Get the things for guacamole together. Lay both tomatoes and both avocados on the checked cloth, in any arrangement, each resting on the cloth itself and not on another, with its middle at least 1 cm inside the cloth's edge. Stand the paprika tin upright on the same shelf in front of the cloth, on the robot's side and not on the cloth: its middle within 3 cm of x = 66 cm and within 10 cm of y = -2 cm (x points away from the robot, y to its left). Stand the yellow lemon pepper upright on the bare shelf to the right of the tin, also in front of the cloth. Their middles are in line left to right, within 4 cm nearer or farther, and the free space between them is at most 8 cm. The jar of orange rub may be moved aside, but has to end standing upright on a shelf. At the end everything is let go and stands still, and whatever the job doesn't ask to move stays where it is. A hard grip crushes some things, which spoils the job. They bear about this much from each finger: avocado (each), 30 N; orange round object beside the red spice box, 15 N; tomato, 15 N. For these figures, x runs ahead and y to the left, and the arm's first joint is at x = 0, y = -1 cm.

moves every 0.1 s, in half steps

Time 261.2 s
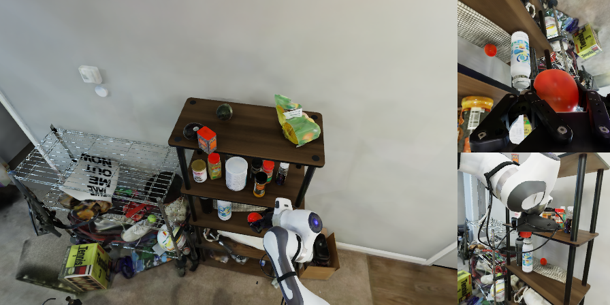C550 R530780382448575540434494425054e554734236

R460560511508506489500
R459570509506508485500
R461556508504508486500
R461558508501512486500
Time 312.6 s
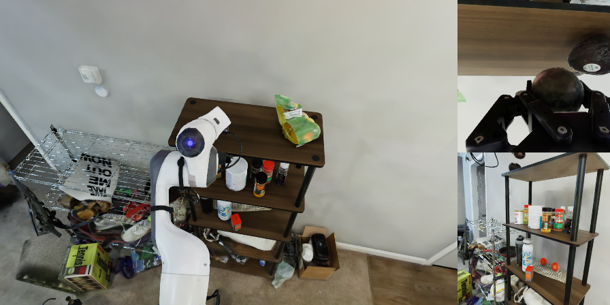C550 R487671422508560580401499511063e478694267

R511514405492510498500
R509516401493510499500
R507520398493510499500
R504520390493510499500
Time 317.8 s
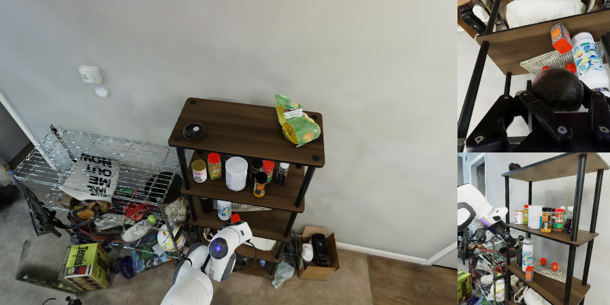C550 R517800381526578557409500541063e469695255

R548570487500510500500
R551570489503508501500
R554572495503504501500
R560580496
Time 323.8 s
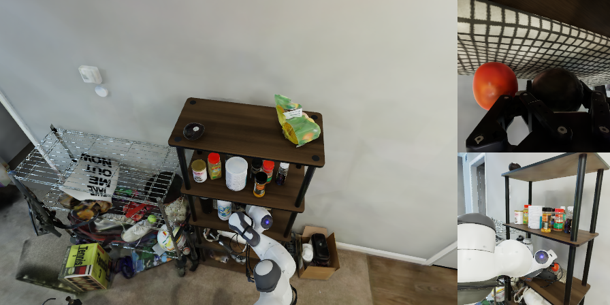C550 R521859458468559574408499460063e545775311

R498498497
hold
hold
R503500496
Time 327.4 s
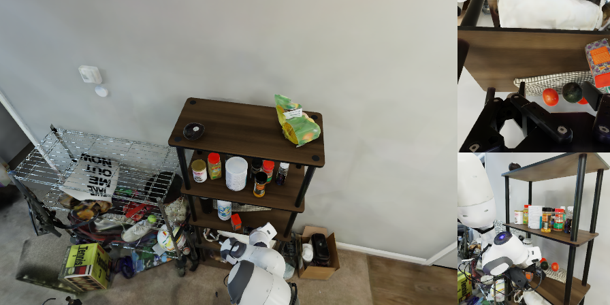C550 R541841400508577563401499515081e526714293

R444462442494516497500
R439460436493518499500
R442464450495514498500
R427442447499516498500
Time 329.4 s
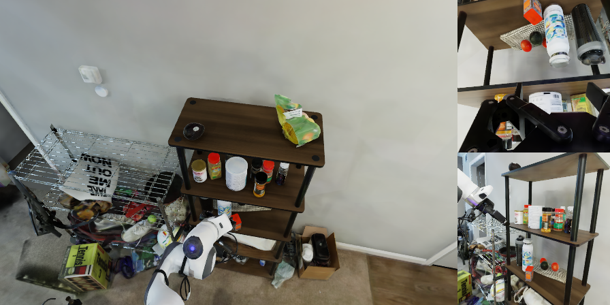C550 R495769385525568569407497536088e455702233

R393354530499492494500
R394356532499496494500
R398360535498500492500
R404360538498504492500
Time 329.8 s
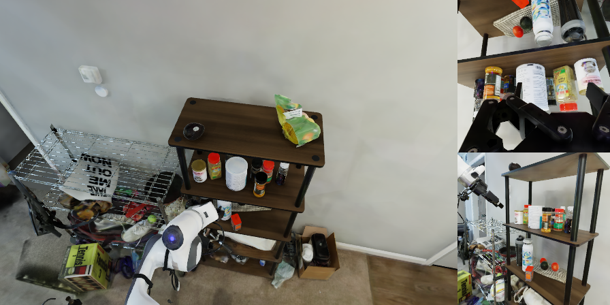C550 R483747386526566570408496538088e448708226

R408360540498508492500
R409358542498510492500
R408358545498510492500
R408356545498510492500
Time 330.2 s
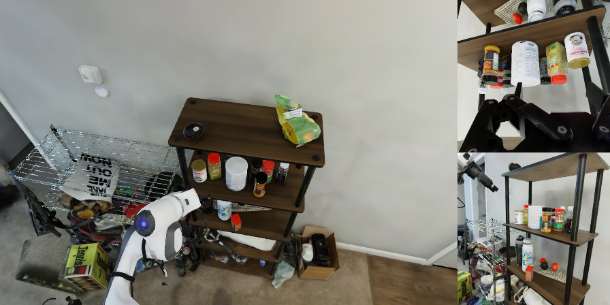C550 R473725388534563570412496547088e441712228

R409356547498510492500
R410354548498510492500
R411352550498512492500
R420352566499510494500
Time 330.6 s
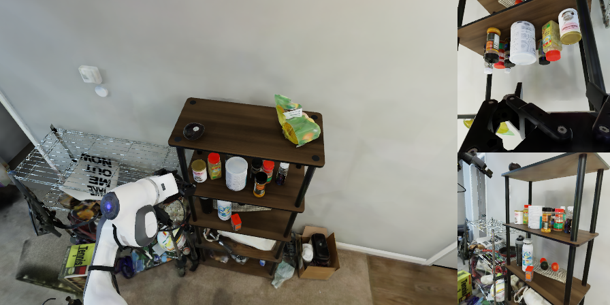C550 R463704390544559567417498556088e436713236

R430350583499508494500
R450392579
R471396599499498498500
R487392615502498499500
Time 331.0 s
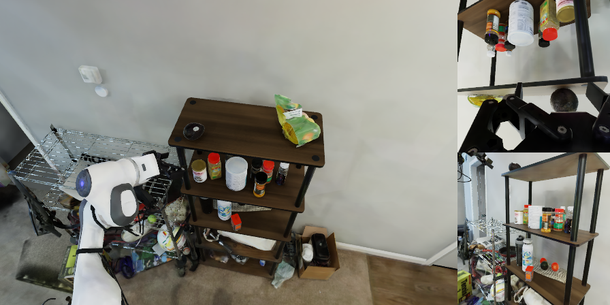C550 R458689398553555565422501563088e434712251

R496394624503496498500
R504398626504494500500
R502418589504490503500
R494432551501488506500
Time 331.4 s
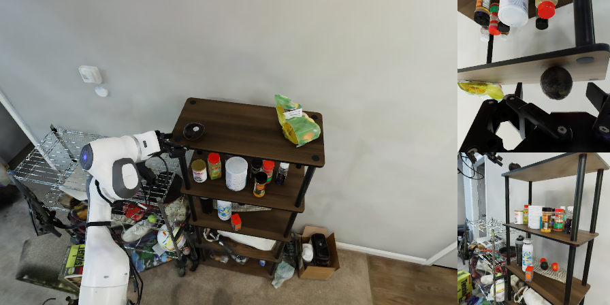C550 R461681414557551564425502566088e437710269

R483444519499486507500
R475452505499486507500
R477460504499486507500
R482466505498486505500
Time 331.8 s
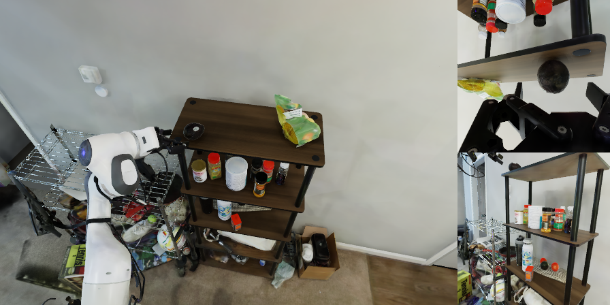C550 R459678414556551565424502565088e439709271

R490468506498488505500
R496470505500490504500
R502476503500492504500
R504486503
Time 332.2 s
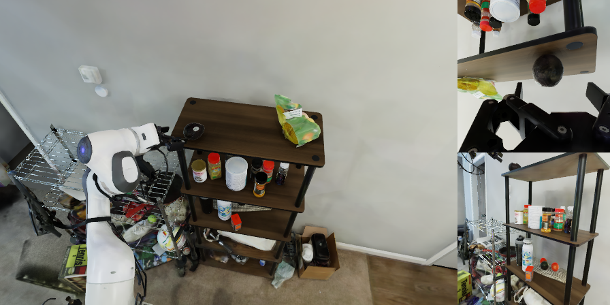C550 R458675415552553567421499561088e443707272

R504496503
hold
R497504499
R497504499
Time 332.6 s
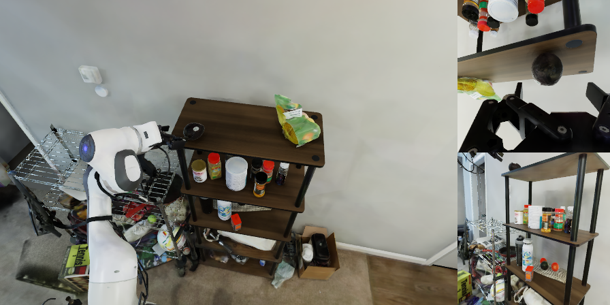C550 R458674415550554568420499560088e444706272

hold
hold
hold
R503500498
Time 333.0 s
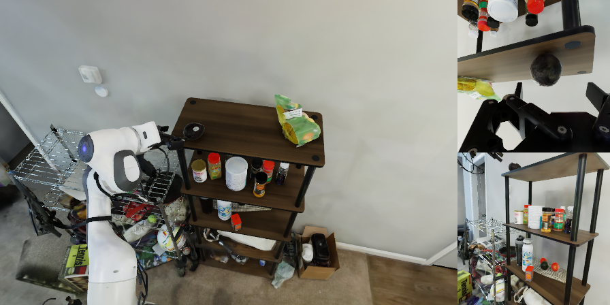C550 R458675415551553568420500560088e444707272

R505500497
R505500497
R503500498
hold
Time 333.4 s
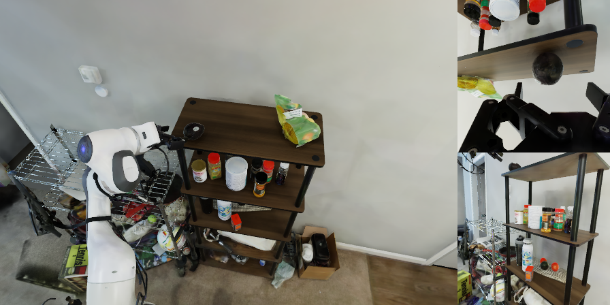C550 R458674415552553568421500561088e443707272

hold
hold
hold
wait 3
R510514517
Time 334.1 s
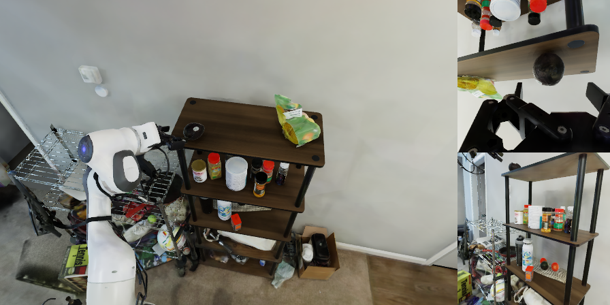C550 R459675415552553567421500561088e443707273

R524528535
R537540553
R539544565
R535540565
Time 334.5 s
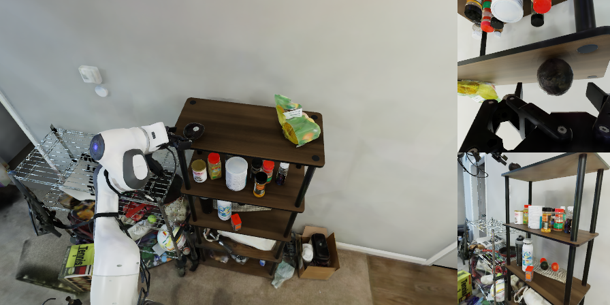C550 R465680420553554565422501563088e443707275

R525532557
R516522548503496501500
R507516542503494501500
R503510537504494503500
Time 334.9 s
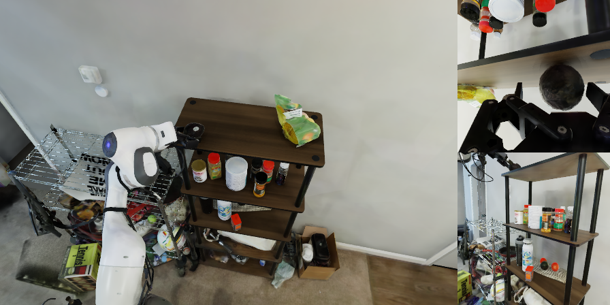C550 R469685425554554565423502563088e444708278

R499506535504494503500
R499504531504492503500
R497504531505492502500
R498502529505492502500
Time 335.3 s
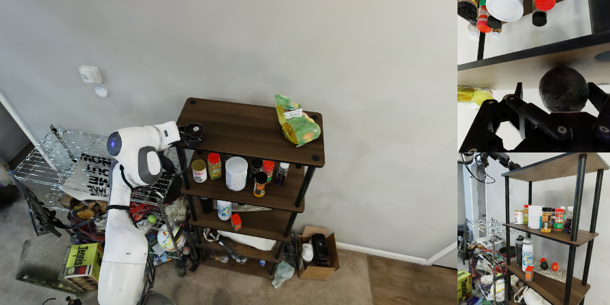C550 R471687428554553565423502563088e444708279

R498506529504492503500
R496504525504494503500
R492500523504494503500
R488496520504492503500
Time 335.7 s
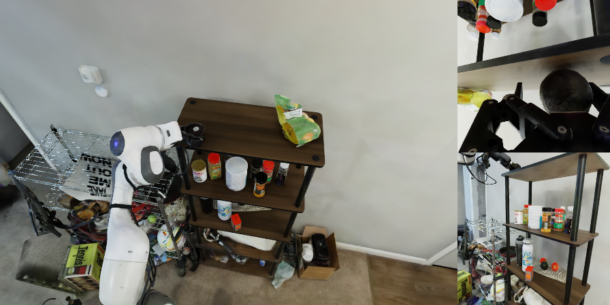C550 R472688429554554565423502564088e444709280

R487494519504492503500
R486492517504492503500
R486492517503492501500
R489494513503494501500
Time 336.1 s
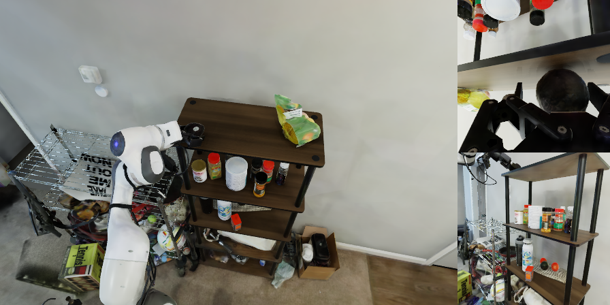C550 R471688430553553566422501562088e444709280

R493494508
R496494505
R497494502
R498496501
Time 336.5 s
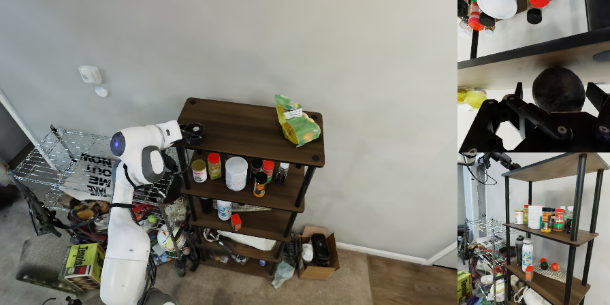C550 R471688431552553567421500561088e445709281

hold
hold
hold
hold
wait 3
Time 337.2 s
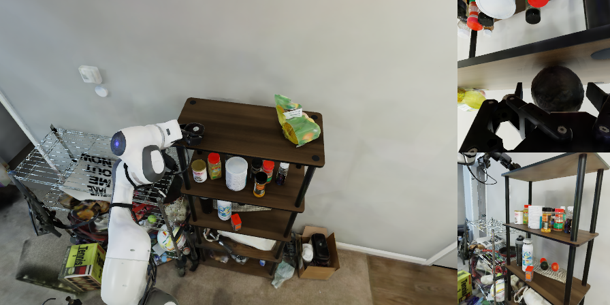C550 R470687431551553568420500561088e445708281

R501500497500502500472
R501500497500502500472
R501500497500502500475
R501500497500502500485
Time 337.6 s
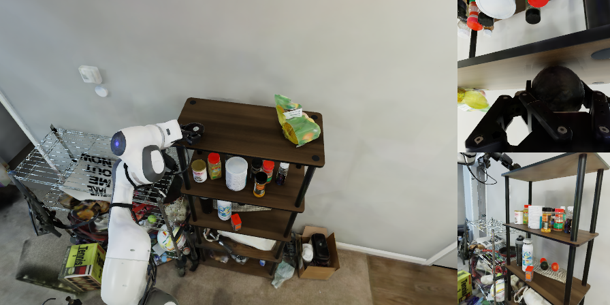C550 R470687431551553568420500561063e445708281

R501502497500502500495
hold
hold
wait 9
R501490497
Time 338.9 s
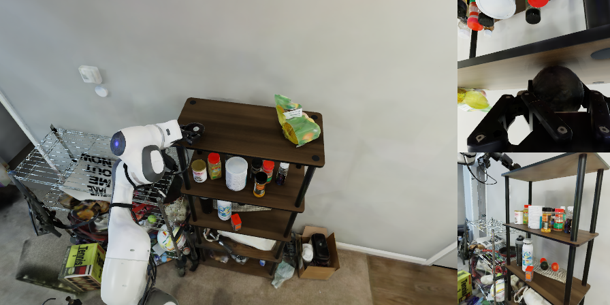C550 R470687431552553567421500561060e445708281

R500480496
R491462484
R482446476
R473434472
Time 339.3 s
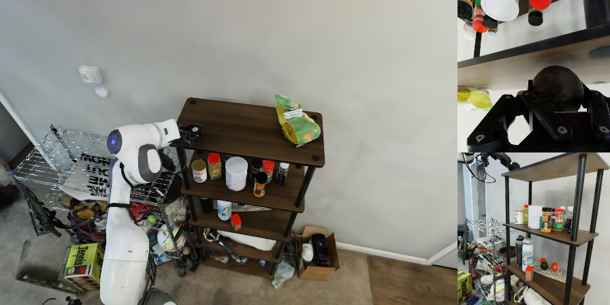C550 R469685429553554566422500562060e445708281

R471428468
R478442478
R488458486
R497470495
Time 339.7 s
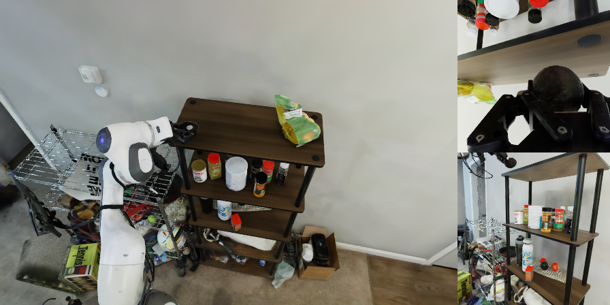C550 R466680425553554566422500563060e445708281

R502478499
R503478501
R503478501
R501480502
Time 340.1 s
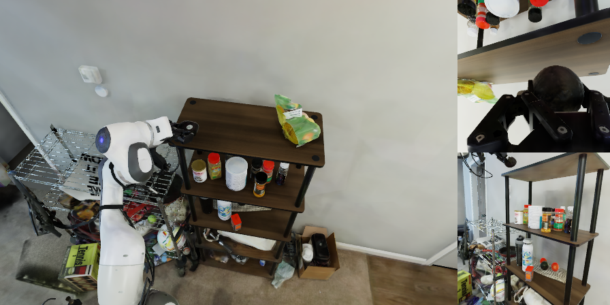C550 R466678425553553566422500563060e445708281

R501484502
R501490502
R502496503
R502498503
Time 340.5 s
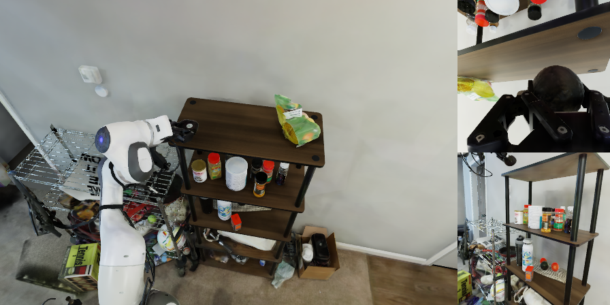C550 R466677425553553567422500562060e446708281

R500500504
R497500504
R496502505
R496502505
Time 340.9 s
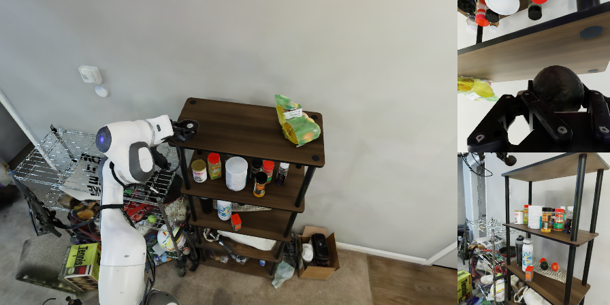C550 R466677425552553567421500562060e446708281

R496502505
R497500504
hold
hold
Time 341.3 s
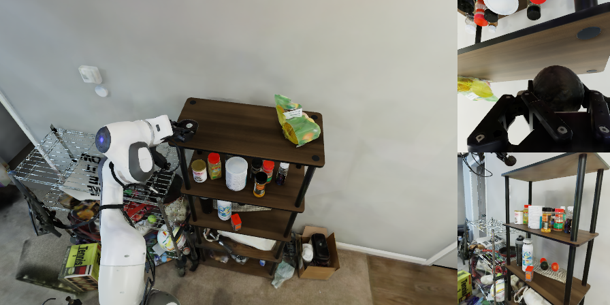C550 R466677425552553567421500561060e446708280

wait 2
R490508474498502501500
R477514447497504502500
R468524422495506503500
R465532405495508503500
R470540393493512504500
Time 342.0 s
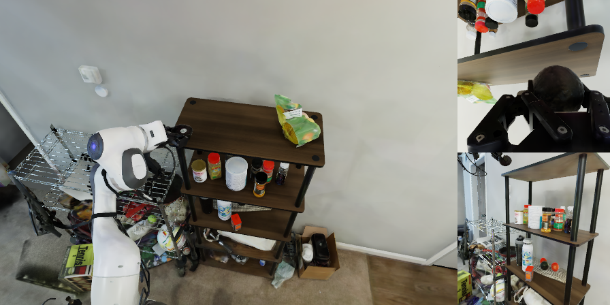C550 R460678417549555567420499559060e444707273

R485538412495514503500
R501552417495516503500
R515566420495516503500
R523580414495514503500
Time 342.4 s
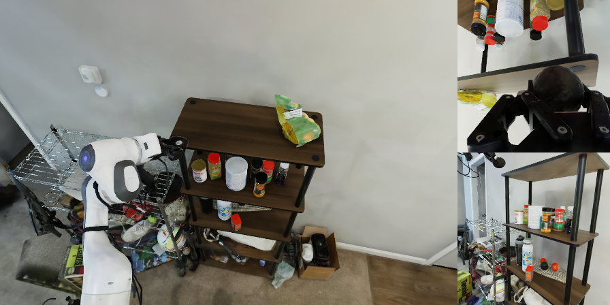C550 R458684408550558564421500561060e440707263

R519566427497512502500
R527568439499510503500
R538572449502508503500
R548584455502506503500
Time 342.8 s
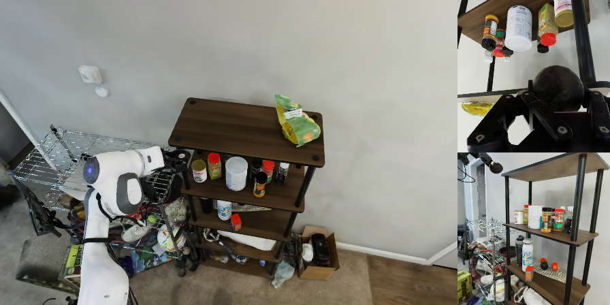C550 R460694402550561561422501562060e438708254

R544572459502504503500
R546574460
R548574459501502502500
R552582457499500503500
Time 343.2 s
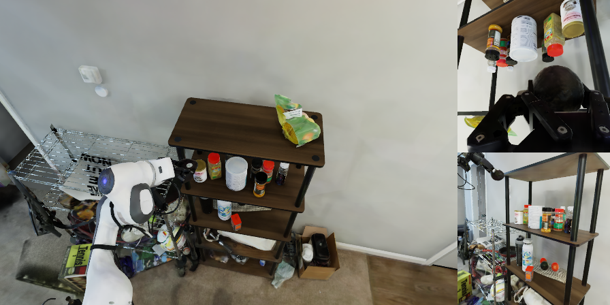C550 R465705399549562561422500563060e437710248

R545568458
R545570458
R545572458500500500500
R550582458498500501500e496516445
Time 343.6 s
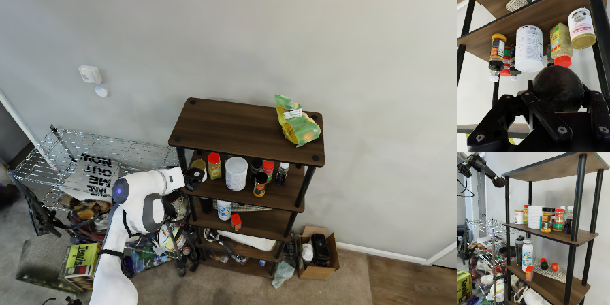C550 R471716397548564560421500562060e437710243

R544568459e498514451
R544570459499498503500
R545572458
R549580456499498503500
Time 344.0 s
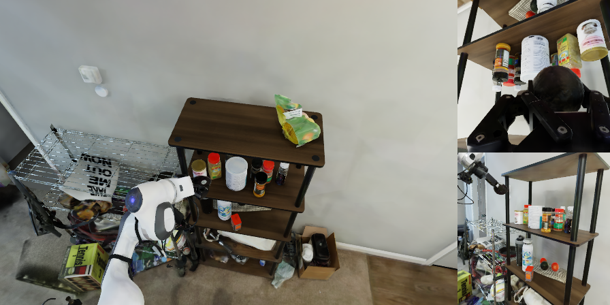C550 R477727395546565560421500561060e438710240

R542568460
R542570460498498501500
R544572459
R547580457499498503500
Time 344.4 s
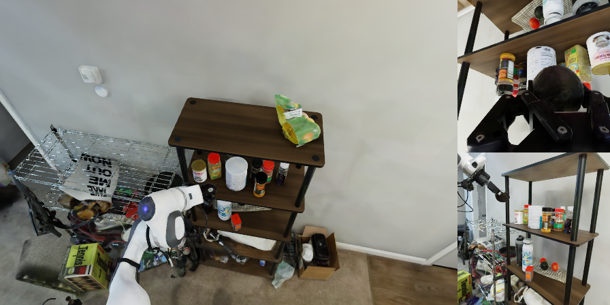C550 R483737393545567559420501560060e439710237

R539566460
R541568459499498503500
R542570460497496504500
R544580459497496504500
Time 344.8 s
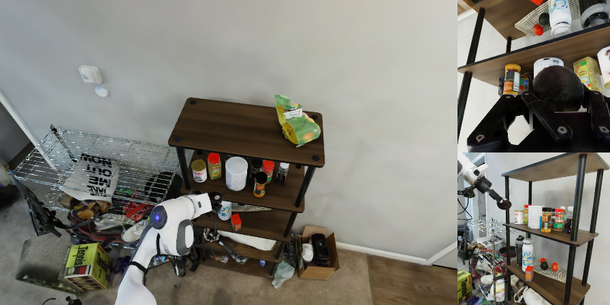C550 R489748390544568559419501559060e440710236

R537568463
R537574468497496504500
R538578469497494504500
R542586469496492505500
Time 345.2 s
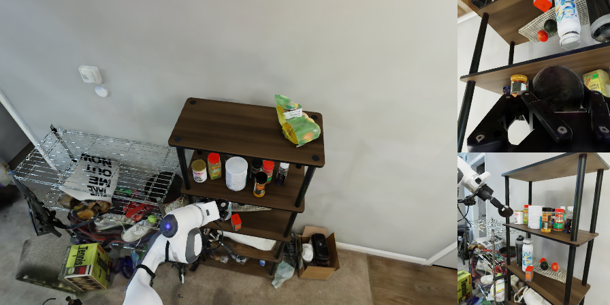C550 R495758387543569559418501558060e441709235

R535574473497494506500
R535576473497492506500
R536578475497492506500
R540586473495490507500
